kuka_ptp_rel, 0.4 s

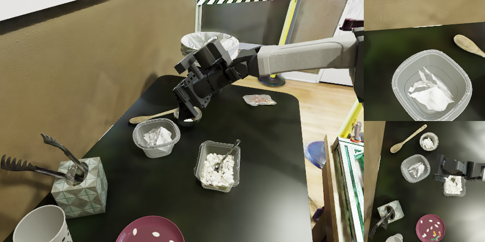R joints -1 126 109 -24 0 0, 584 -11 218, 76 -1 -65, -2 -100 0, 74. Camera 362 541 641, 31 -73 -61, -92 -39 0

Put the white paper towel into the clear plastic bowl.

PTP_REL {A1 0.00, A2 0.04, A3 0.10, A4 -0.10, A5 0.00, A6 0.00}
